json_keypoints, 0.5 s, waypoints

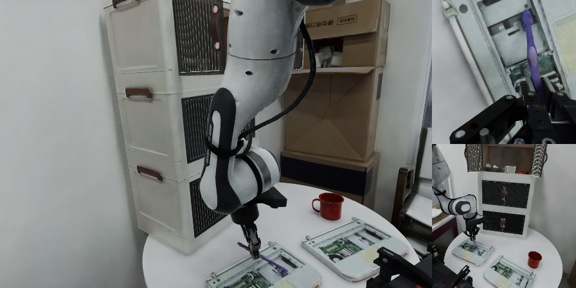R 495 109 97, -7 -17 -98, -93 37 0, 13. Camera 18 501 580, 82 -50 -26, -53 -84 -6
{"arm": {"points": [503.6, 129.2, 215.1, 510.3, 103.1, 97.1, 480.0, 115.2, 97.2]}}

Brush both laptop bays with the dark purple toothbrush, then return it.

{"arm": {"points": [497.3, 163.6, 219.9, 498.4, 145.1, 100.9, 479.6, 152.7, 101.3]}}
